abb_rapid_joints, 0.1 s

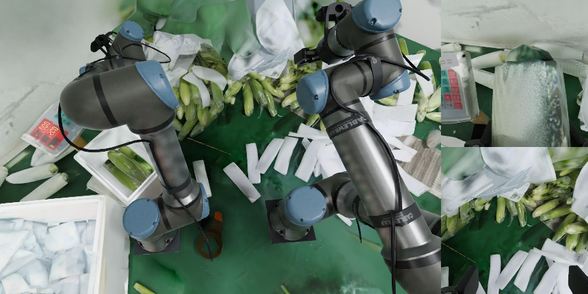R joints -73 -54 -111 -78 83 15, 376 -304 680, 49 1 -87, 2 -100 0, 88. L joints -73 -112 -102 -38 126 -40, 616 457 427, 10 64 -76, 89 -39 -21, 67. Camera -195 13 1270, 46 -2 -89, -7 -100 -1
T_ROB_R: MoveAbsJ [-72.6,-54.2,-111.3,-77.5,83.3,14.7], vmax, fine, tool0;
T_ROB_R: g_MoveTo 87.5;
T_ROB_L: MoveAbsJ [-73.5,-111.8,-102.1,-37.6,125.7,-40.0], vmax, fine, tool0;
T_ROB_L: g_MoveTo 66.5;

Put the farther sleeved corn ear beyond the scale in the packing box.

T_ROB_R: g_MoveTo 87.6;
T_ROB_L: MoveAbsJ [-68.2,-107.4,-108.6,-35.6,120.9,-33.5], vmax, fine, tool0;
T_ROB_L: g_MoveTo 27.1;
